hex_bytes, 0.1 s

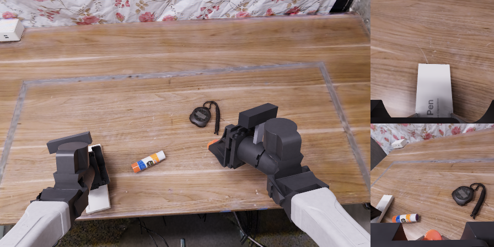R 75 629 279, -62 44 65, 79 37 49, 24. L -256 733 243, -19 74 64, 96 1 28, 50. Camera 760, 0 88 48, 100 0 0

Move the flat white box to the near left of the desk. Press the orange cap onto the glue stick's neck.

7FC801801800800800C38800800800800800800642
